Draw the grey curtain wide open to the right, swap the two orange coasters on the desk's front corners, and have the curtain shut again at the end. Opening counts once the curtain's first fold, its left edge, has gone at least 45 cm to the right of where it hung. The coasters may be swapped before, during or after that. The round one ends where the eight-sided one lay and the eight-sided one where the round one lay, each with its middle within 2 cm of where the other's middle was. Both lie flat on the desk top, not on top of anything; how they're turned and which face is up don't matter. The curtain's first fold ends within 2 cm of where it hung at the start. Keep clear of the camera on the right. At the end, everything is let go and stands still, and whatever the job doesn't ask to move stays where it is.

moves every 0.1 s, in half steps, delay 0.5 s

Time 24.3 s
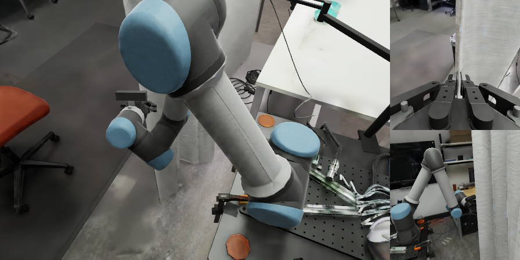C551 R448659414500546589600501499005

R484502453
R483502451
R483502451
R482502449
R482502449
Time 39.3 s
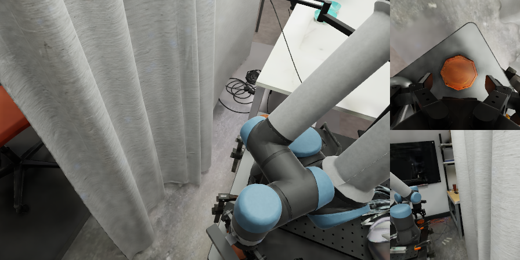C551 R527676294504600502447500585080

R501510502
R501508502500502497491
R500504500502502499491
R500504500502502499485
R498502501502502499485
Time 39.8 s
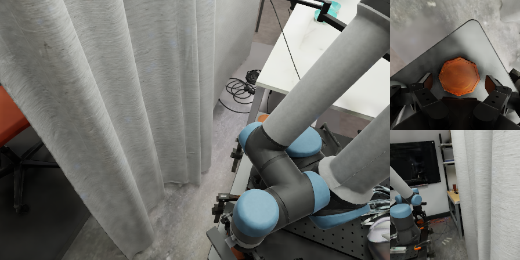C551 R528681294504600502447500585080

R498500501502502499488
R497500500500502500489
R497500500500502500494
R498500501500502500495
R501490502
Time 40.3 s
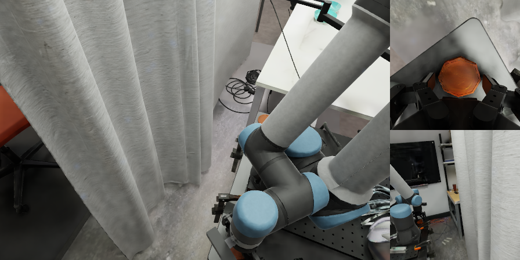C551 R528682294504600503448500585072

R501486502
R501482502
R500478500
R500462500500500500490
R498446501
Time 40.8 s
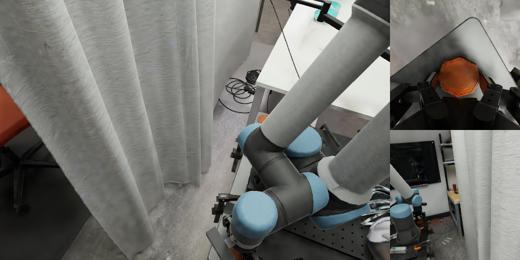C551 R528682294505600503449500586064

R498432501
R500422500
R500438500
R500456500
R500474500
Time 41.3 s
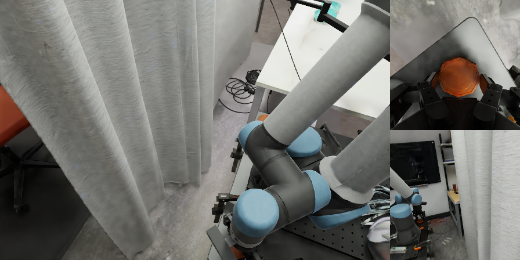C551 R528679294505600503449500586064

R500486500
R500492500
hold
hold
hold
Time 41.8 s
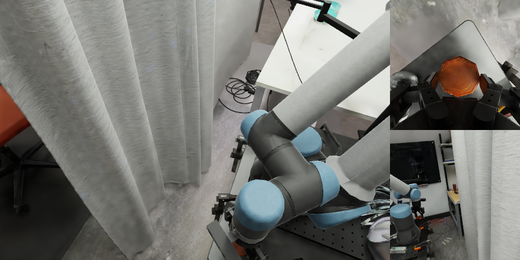C551 R528670294505600503449500586064

hold
hold
R497502500
R491504504500504500490
R484504511500506500490
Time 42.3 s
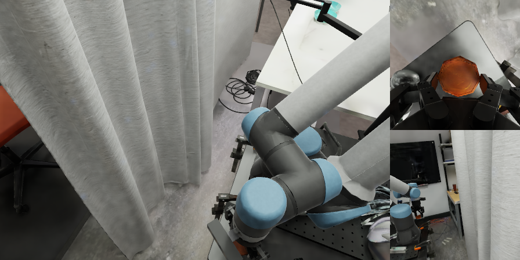C551 R528668294505600503449500586064

R474502518500510500490
R462502529500514500490
R452502539500518500490
R441502551500522500490
R433502564500526500490
R426502576500528500490
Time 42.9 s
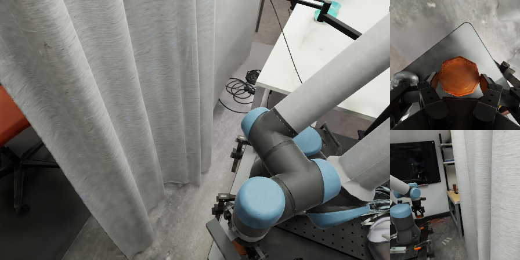C551 R527668294505600503450500587064

R424502590500532500490
R422502604500534500490
R422502618500538500490
R425502633500542500490
R433502648500544500490
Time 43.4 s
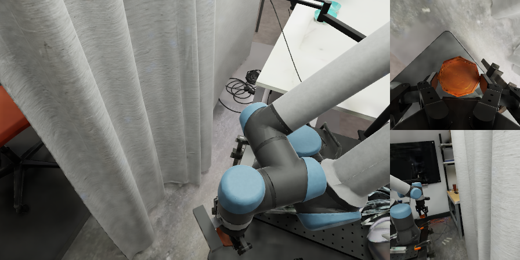C551 R519668300504600502458500591064

R442502661500546500490
R453500673500548500490
R468500684500550500490
R485500691500550500490
R504500697500552500490
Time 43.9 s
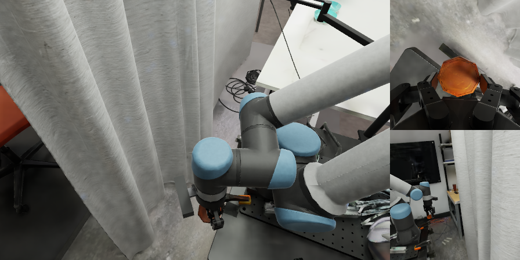C551 R507669316505600501476500597064

R524500701500554500490
R544500701500554500490
R563500698500554500490
R584500693500554500490
R604500683500554500490
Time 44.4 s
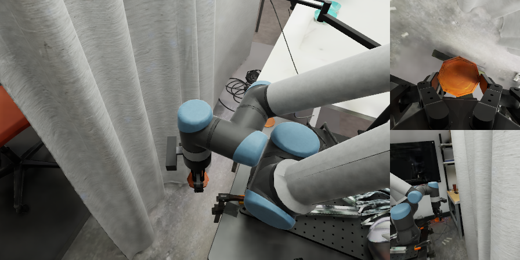C551 R500669342505600500500500600064

R622500671500556500490
R639500656500556500490
R653500642500554500490
R665500624500554500490
R672500606500552500490
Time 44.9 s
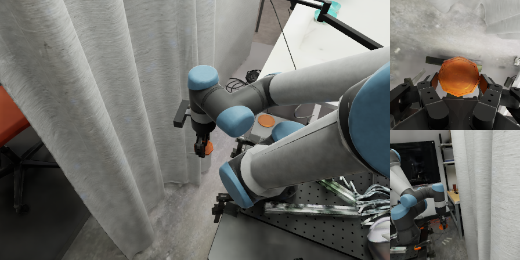C551 R507669372504600499528500596064

R677500586499550498490
R679500567499548498490
R678500548499546498490
R674500532500544500490
R667500519500544500490
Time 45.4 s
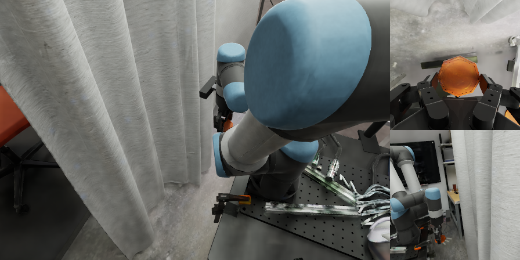C551 R527669395504600497554500584064

R658500506500540500490
R647500494500538500490
R636500485499534498490
R623500480499532498490
R608500476499528498490
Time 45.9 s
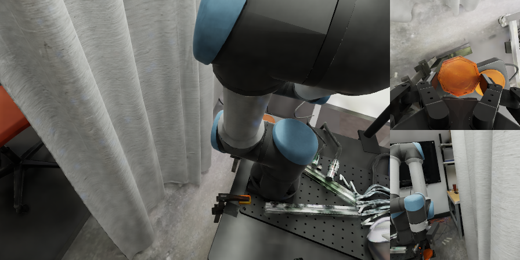C551 R553669405503600496573500568064

R593500476500524500490
R576500476500520500490
R559500480500516500490
R541500486500512500490
R526500492500508500490
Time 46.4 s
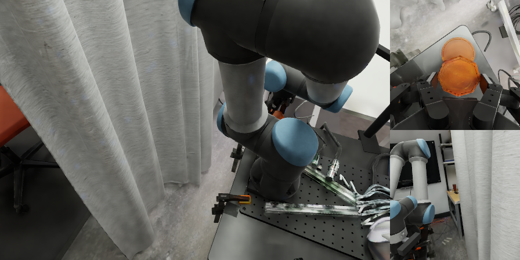C551 R575669405503600496585500553064

R515500494
R508500497
R504500499
hold
hold
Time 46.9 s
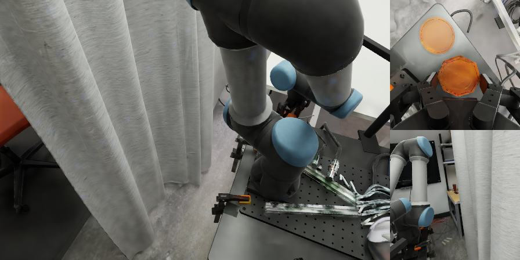C551 R585669402502600495590500544064

hold
hold
R500512500
R499524498
R499536498
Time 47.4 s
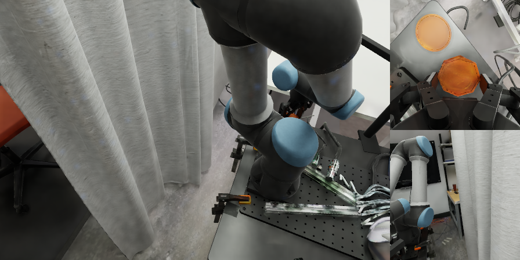C551 R587669401502600495590500543064

R496544498
R496548498
R496550498
R496542498
R496536498
R496530498
R496524498
R495520496
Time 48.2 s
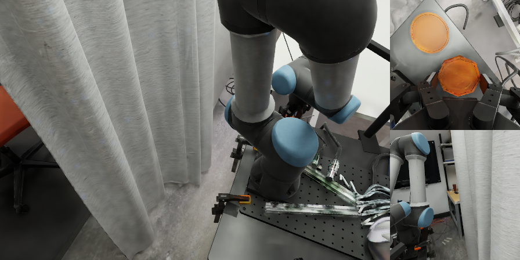C551 R587674401503600496590500543064

R495514496
R495512496
R495508496498500501517
R496506498498500501517
R496504498498500501517
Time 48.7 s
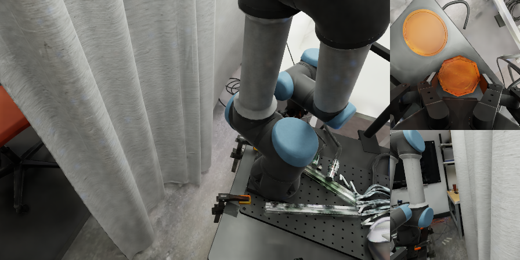C551 R587679401503600496590500543064

R496502498498500501517
R497502500500500500508
hold
hold
hold
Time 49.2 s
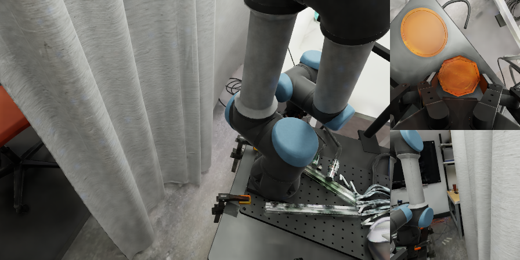C551 R587681401502600495590500543068

hold
hold
hold
hold
R500494500
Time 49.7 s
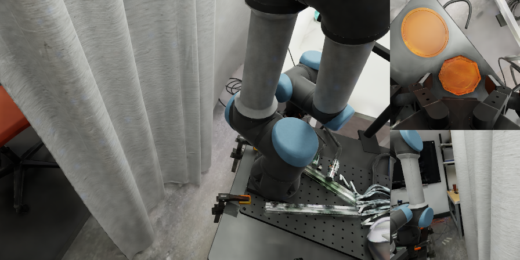C551 R587681401502600495590500543080

R500486500
R476470512
R452454526503500500500
R430442537504500502500
R415434545507500503500
R406428551507500503500
R402426552507498503500
R426442540
R449458528
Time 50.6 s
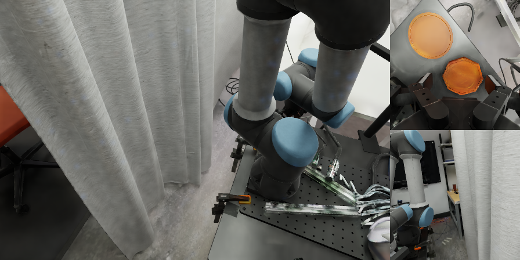C551 R584678402502600495590500543080

R471474518
R487486509
R495492506
R498494504
R500496503
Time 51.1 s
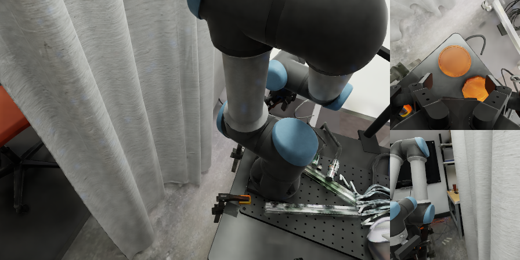C551 R571669409501600498590500543080

hold
hold
hold
hold
hold
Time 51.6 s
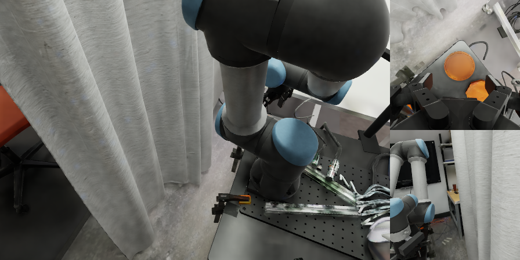C551 R568667410500600498590500544080

R502512499
R500524500
R500536500
R499546498
R499542498
R498544497
R498546497
R498548497
R498552497
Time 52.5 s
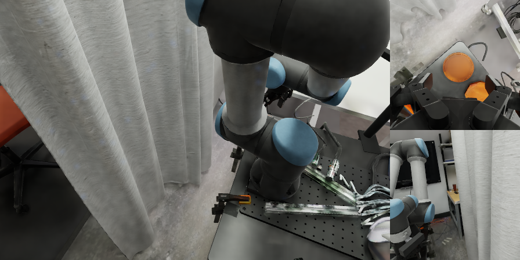C551 R569668411501600499590500544080

R498546497
R498540497
R498534497
R498526497
R498522497
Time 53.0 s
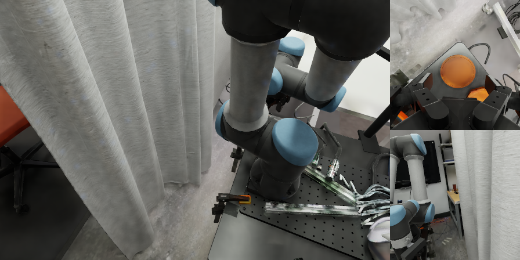C551 R569675411501600499590500544080

R498516497
R497512495
R497508495498500501494
R497506495498500501494
R498506497498502501488
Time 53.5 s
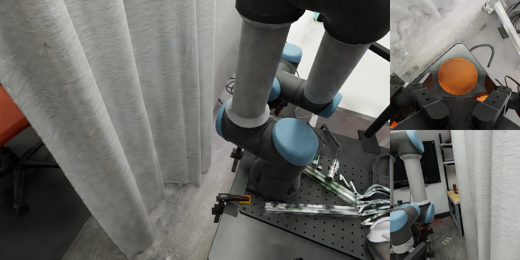C551 R569680411501600499590500544080

R498504497498502501488
R498504497498502501488
R498502497500502500489
R499502498500502500494
R499500498500502500495
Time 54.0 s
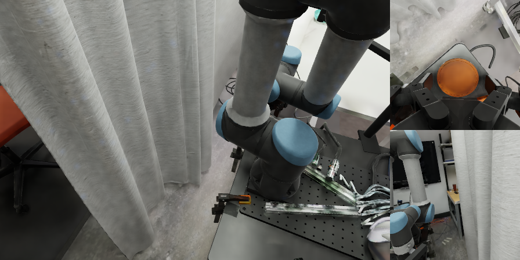C551 R569681411501600499590500544078

R500496500
R499486498
R500482500
R500476500
R501458502502500499492
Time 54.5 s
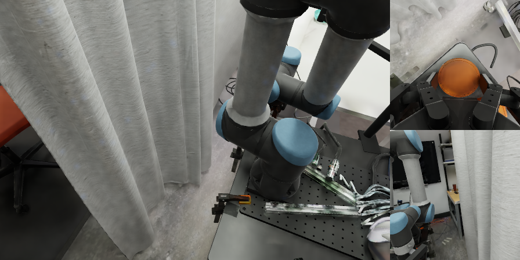C551 R569682411500600499590500543064

R502442503502500499492
R502426503502500499492
R503416505
R502432503502500499493
R502450503502500499493
